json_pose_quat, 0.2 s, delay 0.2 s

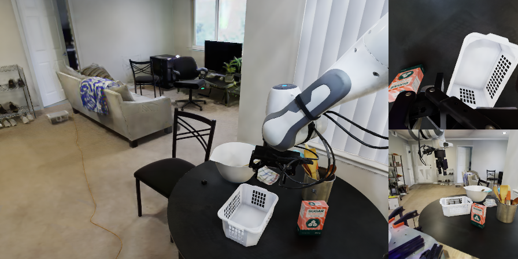R 525 76 371, 8 -5 -100, 57 82 1, 88. Camera -114 534 904, 87 -25 -41, -28 -96 -1
{"arm": {"position": [0.525, 0.076, 0.371], "rotation": [0.044, 0.301, 0.953, -0.010], "gripper": 0.088}}

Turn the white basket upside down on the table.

{"arm": {"position": [0.563, 0.063, 0.215], "rotation": [0.124, 0.400, 0.906, -0.066]}}
